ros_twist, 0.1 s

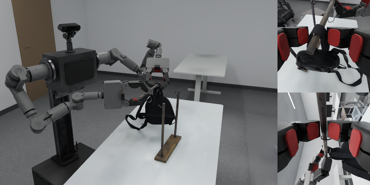R 641 159 413, 68 73 0, -1 1 -100, 2. L 580 334 390, 44 -74 -51, -87 -49 -5, 15. Base. Camera 1507 -1037 953, -58 74 -34, 78 62 0

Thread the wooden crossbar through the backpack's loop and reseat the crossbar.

right_twist: {linear: {x: 0.000, y: 0.000, z: 0.000}, angular: {x: 0.00, y: 0.00, z: 0.00}}
right_gripper: {position: 0.002}
left_twist: {linear: {x: 0.000, y: 0.000, z: 0.000}, angular: {x: 0.00, y: 0.00, z: 0.00}}
left_gripper: {position: 0.007}
cmd_vel: {linear: {x: 0.000, y: 0.000}, angular: {z: 0.00}}
